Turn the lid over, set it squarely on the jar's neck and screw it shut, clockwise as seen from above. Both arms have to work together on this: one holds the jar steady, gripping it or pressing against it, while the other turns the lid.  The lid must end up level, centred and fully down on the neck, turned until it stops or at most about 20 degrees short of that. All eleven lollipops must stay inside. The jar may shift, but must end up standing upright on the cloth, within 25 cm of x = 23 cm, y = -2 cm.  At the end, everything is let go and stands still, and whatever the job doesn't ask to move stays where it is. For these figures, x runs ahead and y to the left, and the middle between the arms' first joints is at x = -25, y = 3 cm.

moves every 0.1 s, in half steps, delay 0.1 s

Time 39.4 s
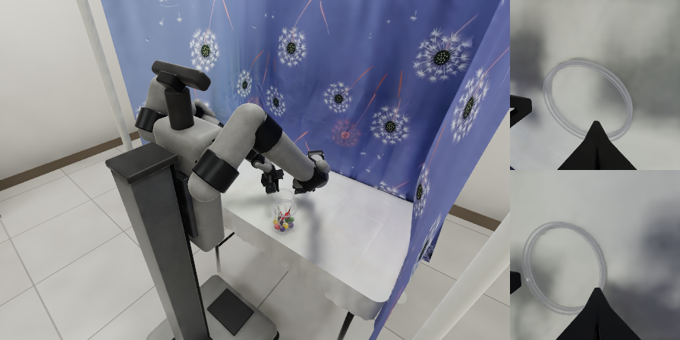C534 R549700490466589530594535502000e543614407 L530698492537593502408536511000e438600493

hold
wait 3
R504504502 L490504503
R510510502 L479508507
R513516503 L471510509
R505516509 L472510507
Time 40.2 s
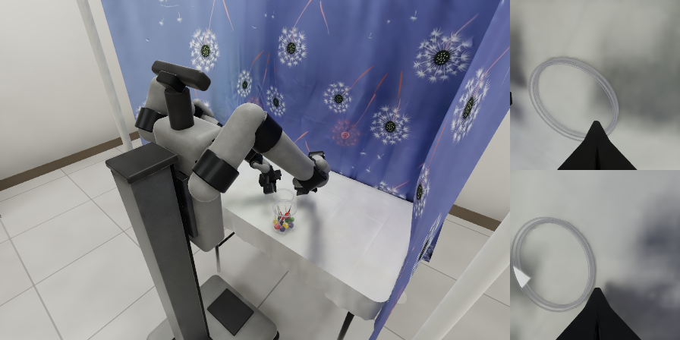C534 R552702489467590529594534501000e542613408 L526700493535594503407534511000e437600493

R499514511 L478510505
R496512511 L480512504
R494512508 L487516497
R492510506 L496520495
R491508505 L505518493
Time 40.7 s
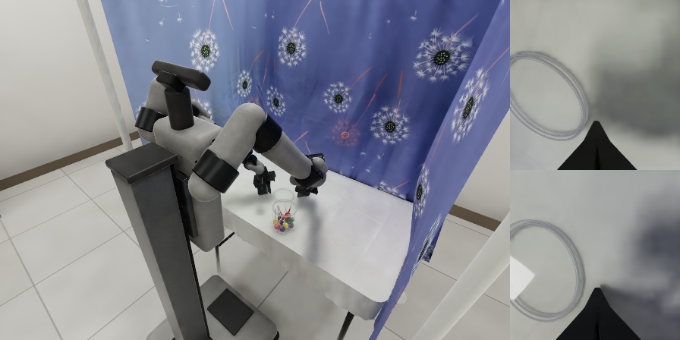C534 R553705490468590529594533501000e541614411 L520703495535594503407534510000e434600494

R490510503 L507516496
R488508505 L516506492
R485506504 L522502489
R484502506 L525500490
R484502503 L527500488
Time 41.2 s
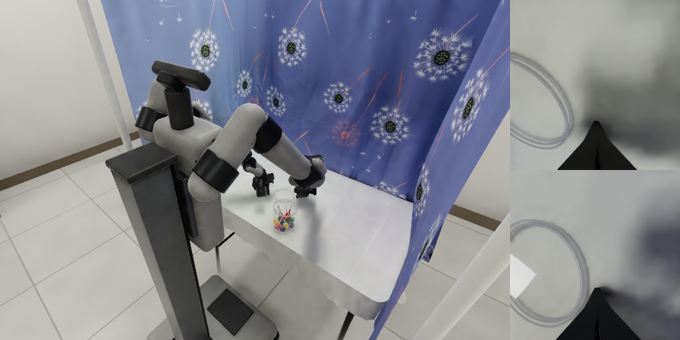C534 R551706490467590529594534501000e540615411 L519707496534594503406533510000e435602493

R484500506 L525500487
R484502503 L525500487
R486504499 L525500487
R485506497 L523500486
R483504498 L520498486
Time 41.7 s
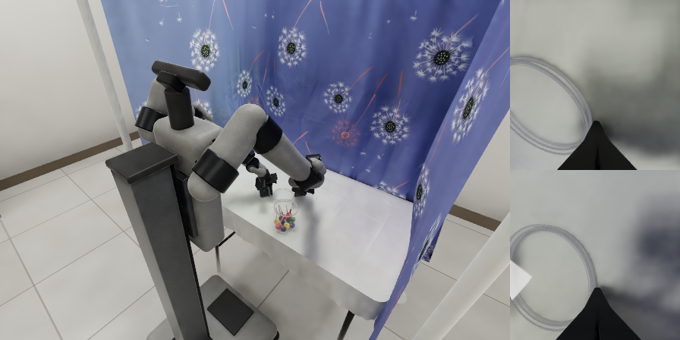C534 R549705492468590530594533501000e540615411 L523707495534594504406534510000e437603493

R483504498 L516496484
R483502498 L514492486
R484500500 L513492487
R484496500 L513488487
R486492501 L514484489
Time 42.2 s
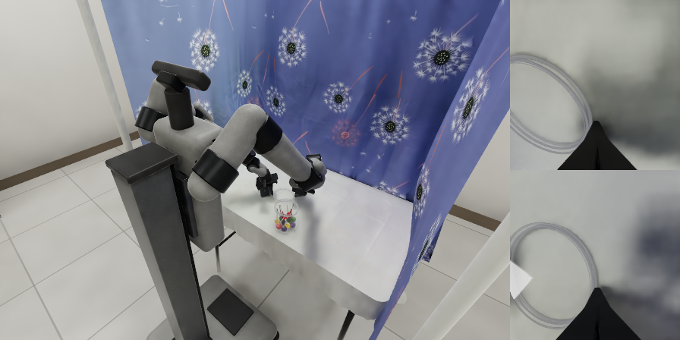C534 R550705491468590530594533501000e541615410 L523707495534594503406534510000e437603493

R485486504 L514480491
R484482506 L513474494
R484484506 L513470494
R484486506 L515470496
R487492506 L515478496
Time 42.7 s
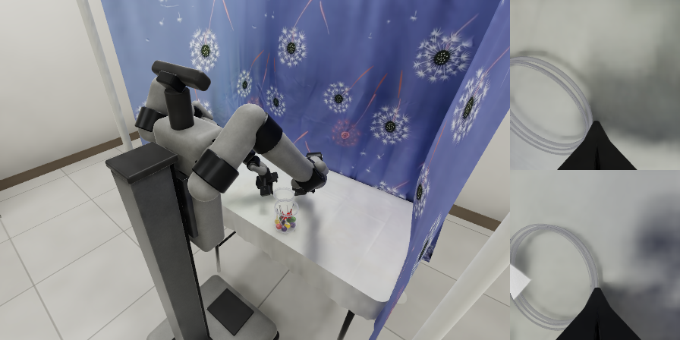C534 R549702490468590530594533500000e542615408 L523704494533594503406533510000e437602493

R484496506 L513486497
R485500504 L512492495
R483500504 L511492494
R485500504 L513492494
R483500504 L513492494
R485500504 L512492495
R487500503 L511492494
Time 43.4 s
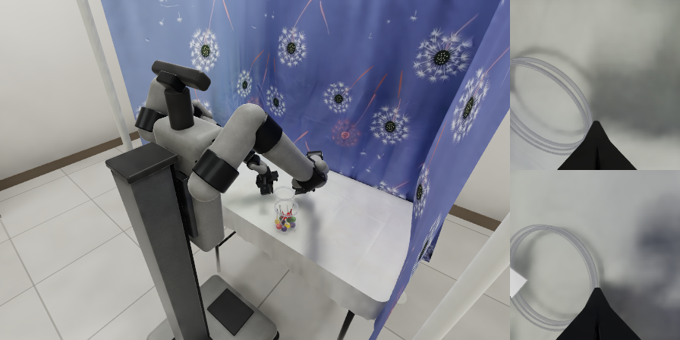C534 R550701491469590530595533500000e542614408 L523703494534594503406533510000e436601493

R487500503 L509492495
R488502502 L509492495
R488500505 L509494495
R487500503 L509494498
R487502503 L509494498
R487502503 L509494498
R487502503 L509494498
R488500505 L509494498
R487500503 L509494498
R487502503 L509494498
R488502505 L509494498
R487502503 L509494498
R490506503 L509498498
R490510503 L509502498
R490516500 L509506498
R491518502 L507510496
R494518502 L509510495
R497516503 L510508497
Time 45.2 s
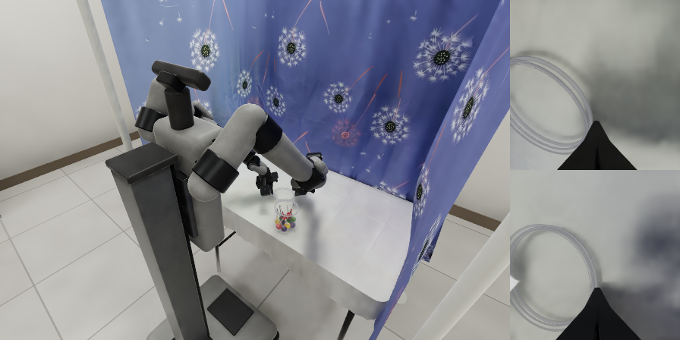C534 R549703490468590529594533500000e541615409 L523704494533594503406533510000e437602493

R495512504 L512504498
R495508504 L512500498
R495506504 L510498497
R495508504 L510498497
R494508505 L510498497
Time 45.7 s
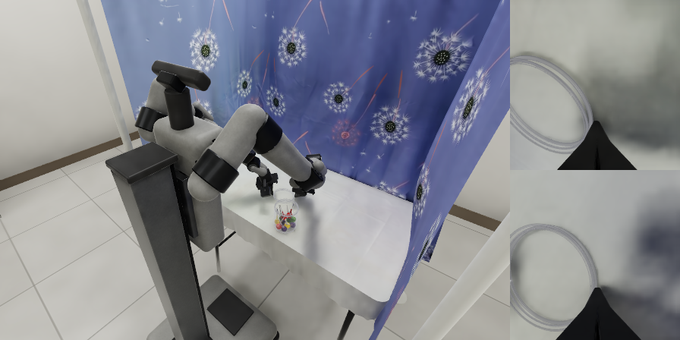C534 R549705490468590529594533501000e541615410 L523706494533594503406533510000e437603493

R494510505 L510496497
R491506505 L509494495
R488502502 L506494495
R488496502 L506488495
R489490499 L506482495
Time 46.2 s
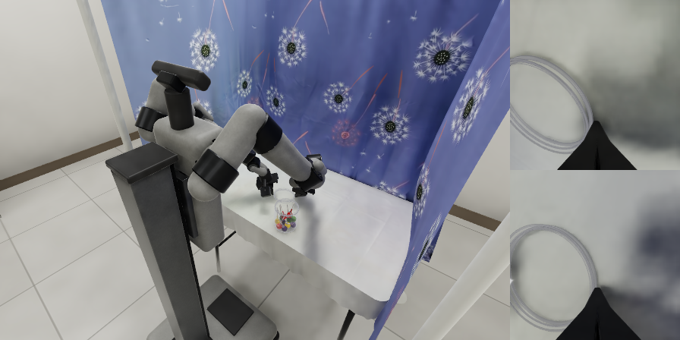C534 R550705491468590530594533501000e541615410 L524705494534594503406533510000e437603493

R487482503 L505474496
R484478506 L503472500
R482478507 L501474502
R482478507 L503476500
R481486508 L500484500
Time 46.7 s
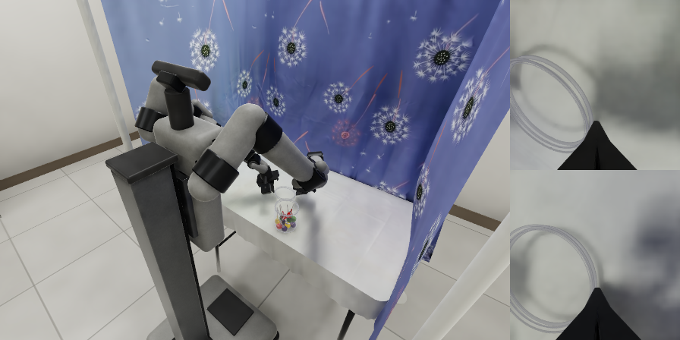C534 R551701490469590530595532500000e542614408 L524701494535594502407534511000e436600493

R481494508 L500492500
R481496508 L500496500
R481496508
R481496508
R481498508
R481498508
R481496508
R481496508
R481498508
R481496508
R481496508
R481496508
R481492508 L500492500
R481488508 L500486500
R482480510 L500480500
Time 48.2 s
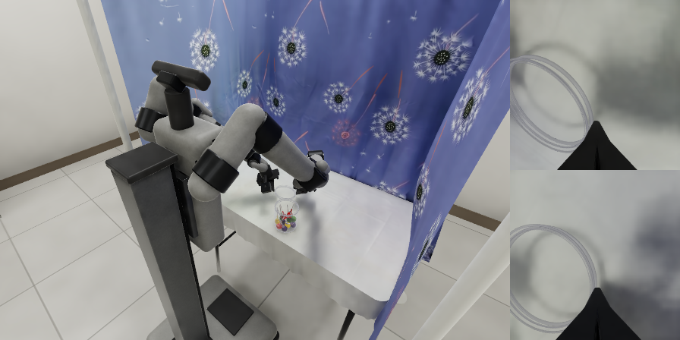C534 R551700490469591529595532500000e543614407 L524699494535594502407535511000e436599494

R482478510 L502478499
R482474507 L502474499
R481472505 L501472494
R481468505 L501468494
R481466505 L499468493
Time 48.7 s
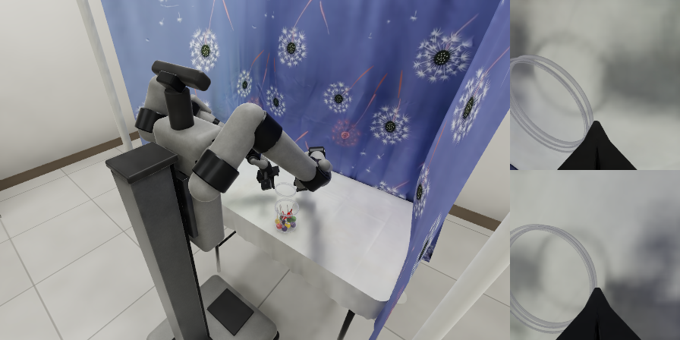C534 R551695489470591529595532499000e544612405 L524694493535594502407534511000e434596494

R481464503 L501466492
R481464503 L501466489
R480464501502498506500 L501466489
R480462501502498506500 L501466489500498500500
R482462500502496506500 L501468486
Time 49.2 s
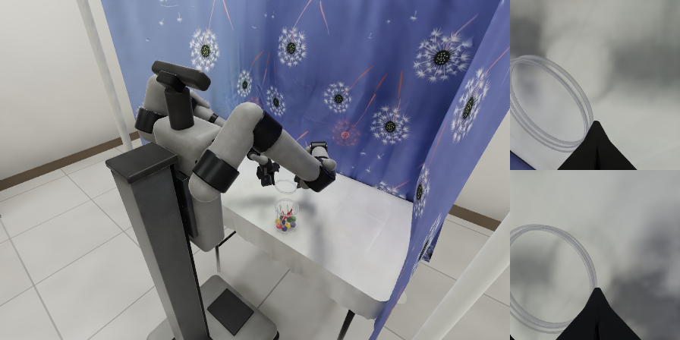C534 R550688487470591529595532499000e547610401 L524687491535594502407534510000e432591495

R480462498504496505500 L502468483
R479464494504496505500e508498478 L499472480
R478466492504496507500 L498474478500498500500
R477472488504496507500 L499476477
R474474485504496507500 L498476476500498500500
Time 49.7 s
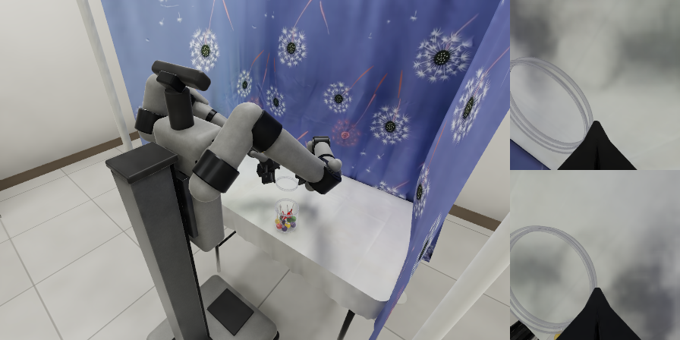C534 R551681483470591528595531501000e549607396 L524681486535594503407535509000e431587495

R476474484504496507500 L499476477
R474474485502496509500 L498476478500496500500e503478497
R476474486501496507500 L499476483e506478498
R480476488502496506500 L503476485
R484480490502498506500 L507478486
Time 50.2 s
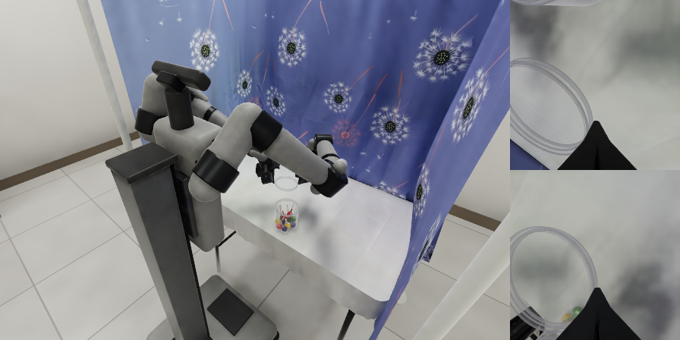C534 R549676478469591528595532502000e551605391 L523677480534594502406533507000e431584495

R482484491502498506500 L505482488
R480488498502498506500e503486495 L505488496
R478494502502498506500e503490500 L503492500
R479496507502498506500 L504494505
R479498507502498506500 L504494505
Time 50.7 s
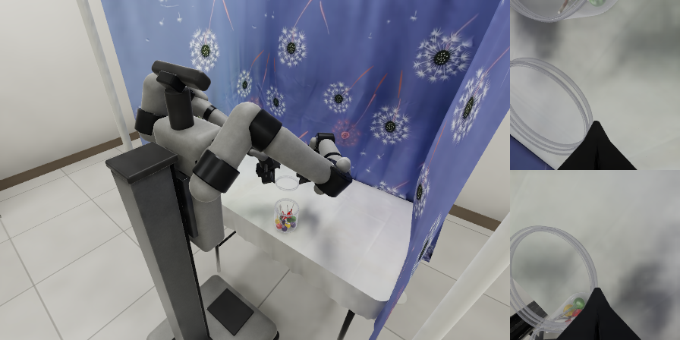C534 R550673475470591528595531502000e552602388 L523675478534594502406534507000e431583495

R479498507502496506500 L504494505
R479498507502496506500 L504494505
R479498507501498507500 L504494505
R479498507501498507500 L504494505
R479498507501498507500 L504494505
R481498508502498506500 L504494505
R481496508502498506500 L504494505
R479498507502498506500 L504494505
R479498507502498506500 L504494505
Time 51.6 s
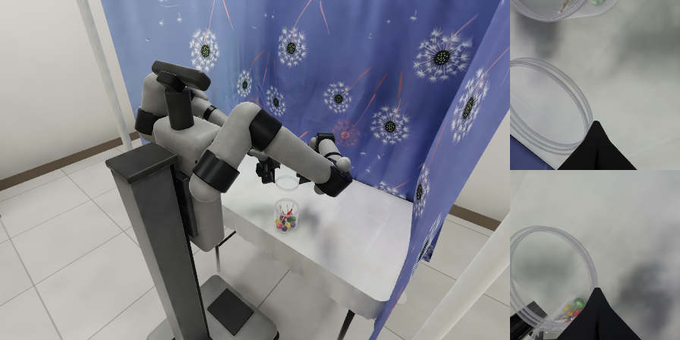C534 R550674475470591528595531502000e552602388 L523675478534594502406534507000e431583495

R479496499501496507500 L503494497
R479496494501496507500 L502492490
R477496485501496507500 L502492480503498500500
R478496479501496507500 L501494476
R477498475502496506500 L500494472
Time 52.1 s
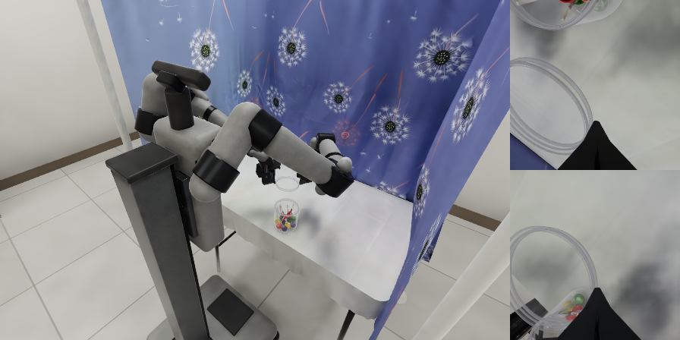C534 R550673473470591527595531503000e553601386 L523674475534594503406534506000e432583495

R475498474504496507500 L500494472502498499500
R477498472501496507500 L501494470
R477500472501496507500 L501494470
R477500472501496507500 L501494470
R477500469501496507500 L500496469502498499500
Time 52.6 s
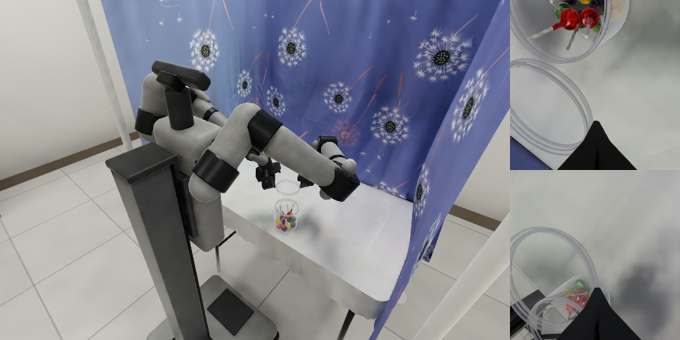C534 R549672466469591527595531504000e553598379 L523673467534594504406534505000e434584495

R477500469501496507500 L501496470
R476502468501496507500 L500498469
R476504468502496509500 L500500472501498502500
R476504468502496509500 L500500472
R476504468499496508500 L500500472
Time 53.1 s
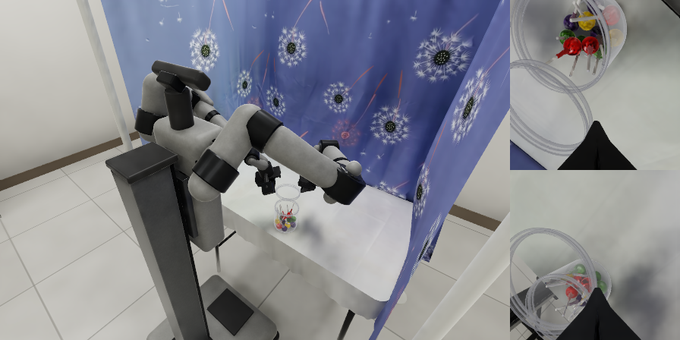C534 R549672458469591528595530506000e553595372 L522673459534594504406534503000e437585494

R476506468499496508500 L500502472
R476504468501496507500 L501502473
R476504468501496507500 L501502473503498497500
R477504472501496507500 L501500476
R478504474501496507500 L501500479e522500492
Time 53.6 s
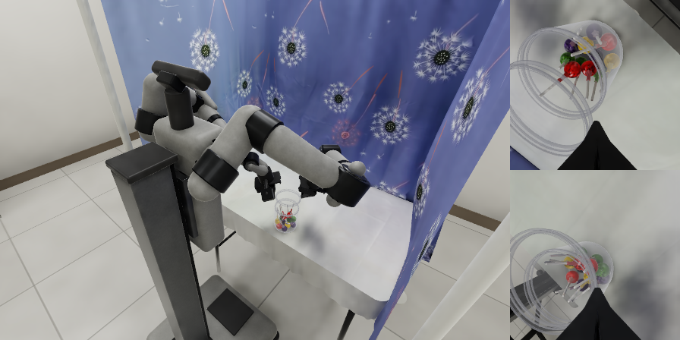C534 R548673450469591527595531506000e553591366 L521674451534594504406534503000e442588493

R479504478501496507500 L503500485e519498495
R480502483499496506500 L505498491
R482502491501496504500 L508496501
R481502495501496504500 L507498505
R480502498501498507500 L505498509
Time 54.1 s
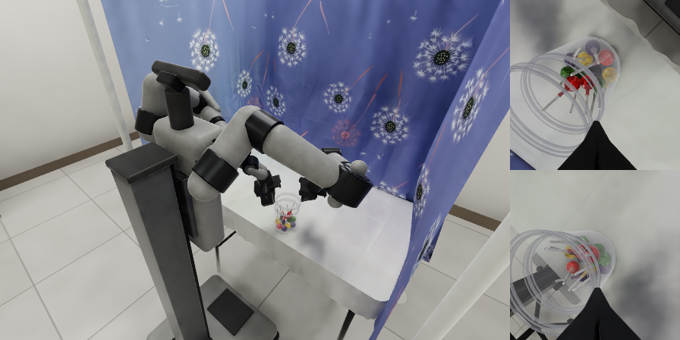C534 R548673446468591526595531507000e552589363 L521674446534594504406533503000e445588492

R482502500501498507500 L503498510
R479502499501498507500 L505498512
R482502500501498507500 L505498512
R482502500501498507500 L505498512
R482502500501498507500 L505498512
R480502501501498507500 L505498512
R482502500501498507500 L505498512
R482502500501498507500 L505498512
R482502500501498507500 L505498512
R482502500501498507500 L505498512
R479504499502498506500 L505502512
R479508499 L503506510505496496500
R477510498503498503500 L503510510506496495500
R479512497504498502500 L502510509505498493500
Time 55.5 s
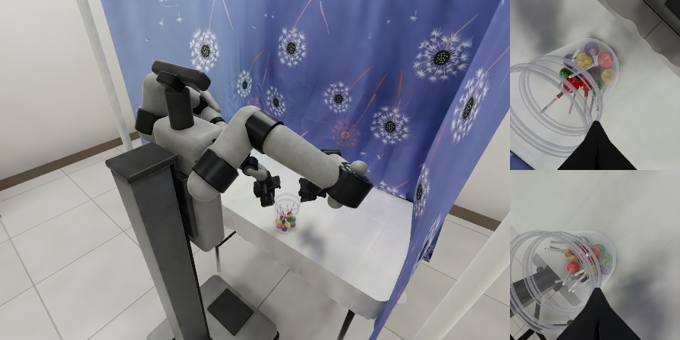C534 R547674446468591527595531508000e552589362 L521675445534594504406534503000e445589492

R480512498 L505510512505498493500
R482514497501498502500 L506508513505498493500
R485514497 L508508516506498495500
R484512500 L508508516506498495500
R484512500 L508508516505498496500
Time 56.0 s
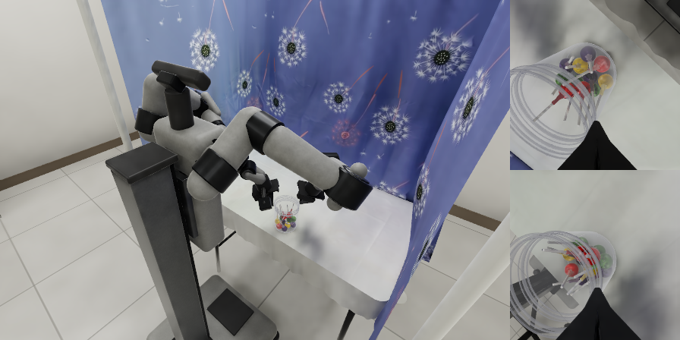C534 R547676446470591529595529508000e552590361 L520677444535593505406535503000e446591491

R484514500 L507508518505498496500
R484514500 L507508518
R486514499 L508508516
R489510499 L508504516
R490508500 L506500516
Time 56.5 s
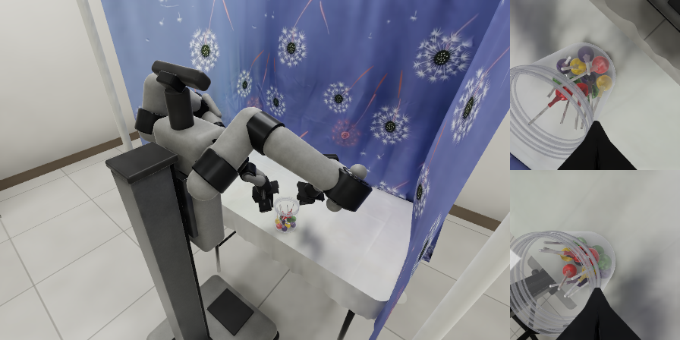C534 R547677446470591529595529509000e552590361 L520679444535593506406535503000e446593491

R493508498 L503500516
R496508498 L500500516
R502506499 L494500515
R504506499 L488502517
R511504501 L480502517
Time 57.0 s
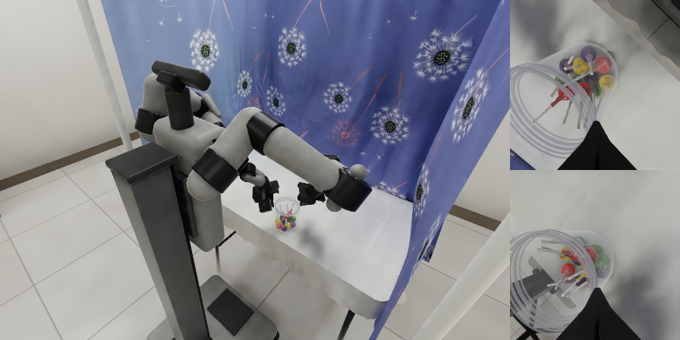C534 R547678446469591528595530509000e552591362 L520679444537593506407537504000e446592491

R518502500 L476504518
R525494502 L474502519
R528488503 L473498520504496505500
R531468503 L473480520504496505500
R535450502 L473466520502496506500
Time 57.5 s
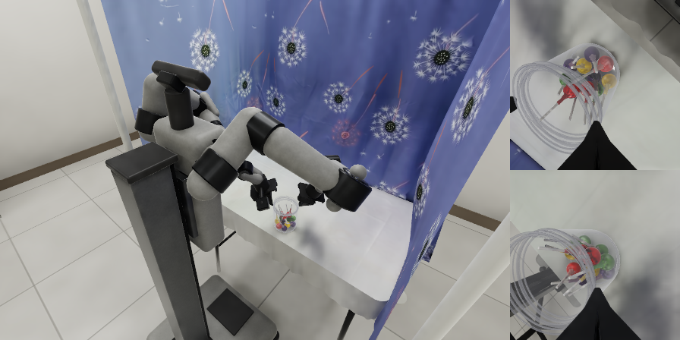C534 R546678446464589528593535510000e552590362 L519675443540591505409540505000e444590492

R537442501502502493500 L474466522502496506500
R536444499501502492500 L474470522504494507500
R529466497499502493500 L477490519502494509500e493470501
R527484501501502494500e501498494 L481506518502494509500e497482500
R523494499e501502494 L485512520504496507500
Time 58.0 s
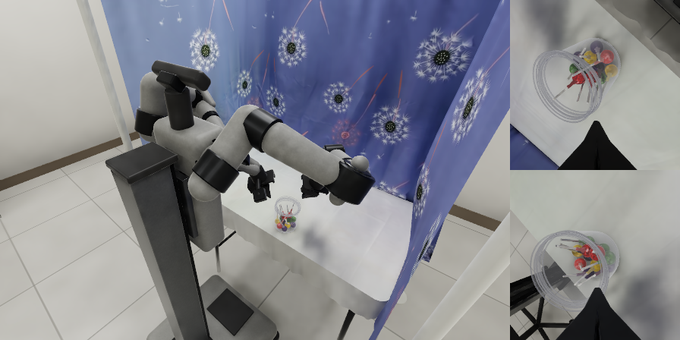C534 R548668447464589528593534511000e552585361 L517666444540591506409540505000e442583492

R521498493 L486512517502496506500
R519502492 L484512518502496506500
R521500493498500494500 L483514517501496507500
R516500497 L489510512501496504500
R509498498 L491508508
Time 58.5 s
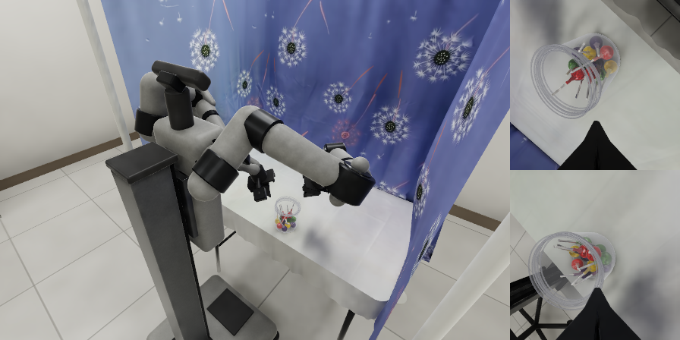C534 R550668446465589529594533511000e552586361 L517666445540591507408540505000e442582492

R506498501 L493506504
R507498499 L494504502
R504500499 L497502503
R504500499
hold
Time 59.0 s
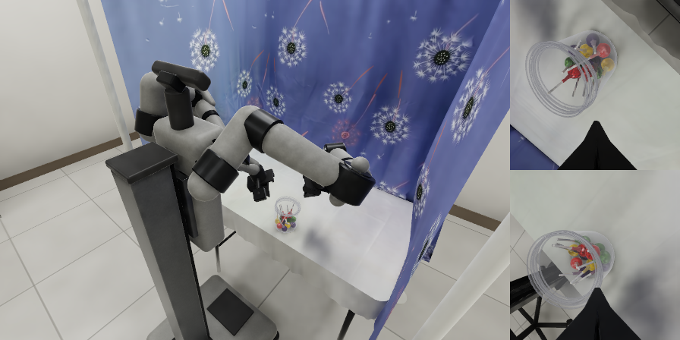C534 R550668446466590528594533511000e552585361 L516667446539592507408539504000e440582493

hold
R506486498497494497514 L508514519484506503514
R511474494493488495510 L517526536470512504509
R510466497491484492518 L527538574455512506520
R504468499491480492510 L528548578443516506512
R494470505491474492522 L523552575437514503523
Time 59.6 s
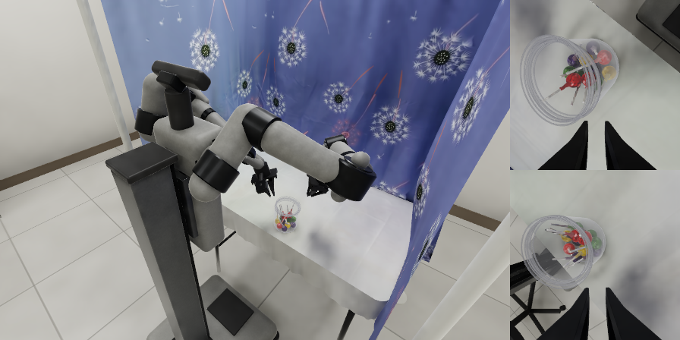C534 R555663443469593520595528515016e552583362 L520672454535591480407537505017e432585495

R488472507488470492516 L513556557435512500517
R485474513491466489526 L502550522434504490527
R483478517493464488518 L496548501436494483519
R477488519494464489526 L487536469434486474530
R472494523497462490517 L484536469436478470521
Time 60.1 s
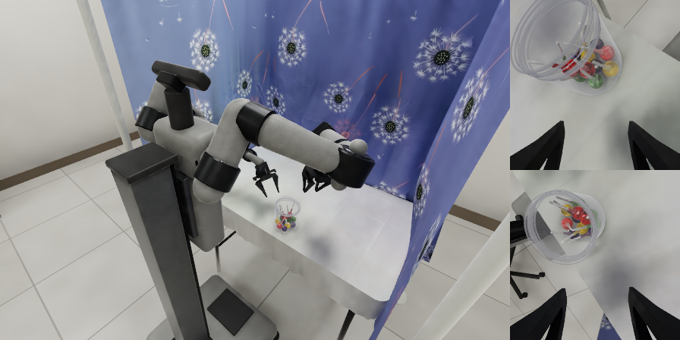C534 R554659443476597502590522537055e552579367 L521685466540565435410541486058e428605494

R468498521501460489521 L484528469440470472524e486588465
R464500517501460489513 L489524468442464478514e488582461
R462500511504462489514 L501506460448458484511
R463498505504462489508 L507498458450450490505
R466496497507462489507 L509492461453444497500
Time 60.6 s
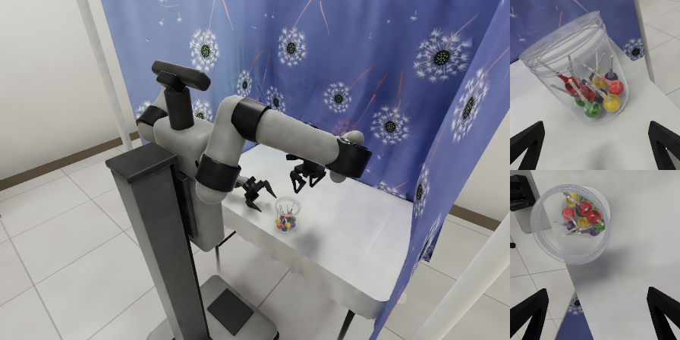C534 R547659446487599496576512563084e551576370 L518691459570521432430539440088e423625485

R472492492507466489500 L503498466456442503500
R477492485507472489500 L498498466459444503500
R479492487506474492500 L502494467460446502500
R483492488508478494500 L504496473466454502500
R485492492508480494500 L502496477471462503500
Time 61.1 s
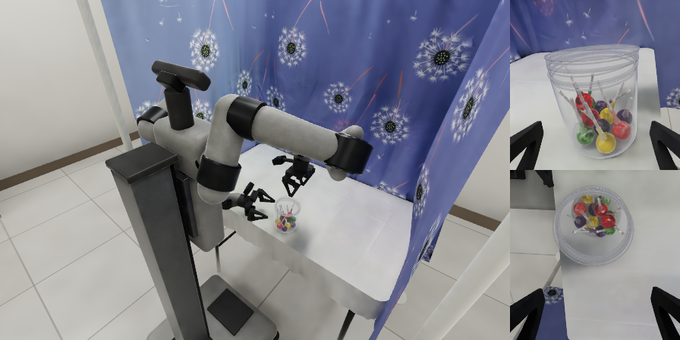C534 R541658443496600498558504582089e549571366 L519689450595503468468510406089e413633478

R491496495506488495500 L502496490484480500500
R493498501503494497500 L502496499496492498500
R497498505 L502498506
R495500504 L504494505
R494500502 L504492505
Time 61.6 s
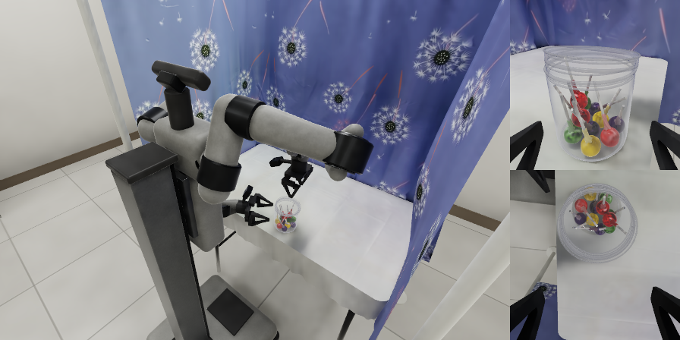C534 R540657441500600500553500585089e548569363 L519690447598501479479500402089e411636474

R494500502 L504494505
R494500502 L503496503
R495500504 L503496500
L501498502
hold
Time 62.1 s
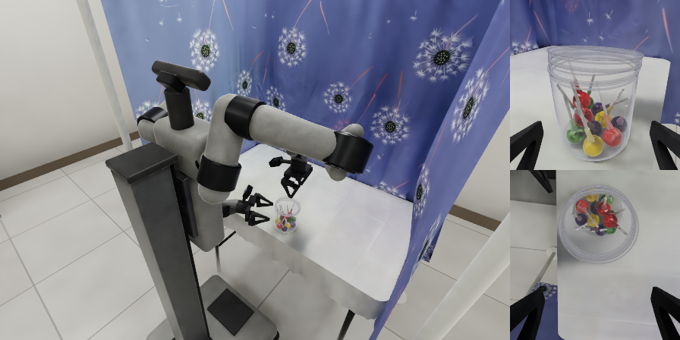C534 R540657441499600500552501585089e548569363 L519690448598501480480500402089e412636474

hold
R503508500500502500500 L516498497
R504514499 L530498496
R506520498500504500500 L543496496
R506522495 L547496495
R508524494498506501500 L537498495e509520482
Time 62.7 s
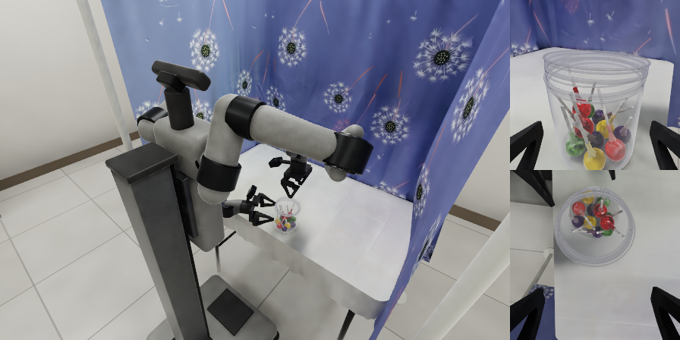C534 R540658442500600501552499585089e548570364 L524689447598501481481500402089e414638473

R509524495498506501500e502502512 L527500495e500518482
R507526496498506501500e501502514 L515502490
R507522496497506500500 L514502489
R508518504500506500500 L514502491
R509522498500506500500 L512502495
